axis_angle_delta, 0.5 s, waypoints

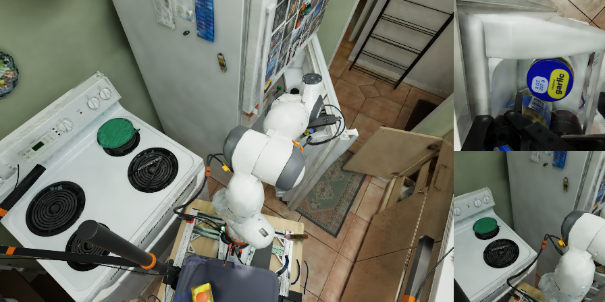R 534 -222 180, 14 -23 -96, -26 93 -26, 82. Camera -249 -5 1138, 50 12 -86, 24 -97 0

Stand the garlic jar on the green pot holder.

position: 1.0 -1.6 -7.6; rotation: -0.72 -0.51 0.47 4.8; gripper: 8.2
